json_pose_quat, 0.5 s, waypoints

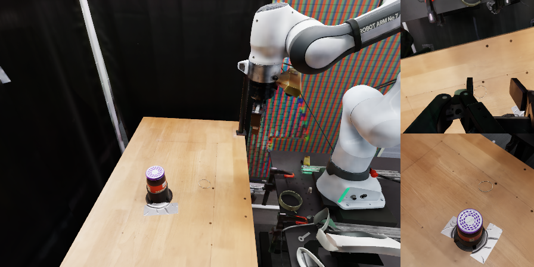R 331 35 314, -3 -1 -100, 19 98 -2, 50. Camera 413 676 730, 13 -80 -58, -99 -16 0
{"arm": {"position": [0.331, 0.035, 0.314], "rotation": [0.014, -0.094, -0.995, 0.008], "gripper": 0.050}}

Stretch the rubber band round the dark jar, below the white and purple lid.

{"arm": {"position": [0.395, 0.038, 0.253], "rotation": [0.013, -0.165, -0.986, 0.002], "gripper": 0.032}}
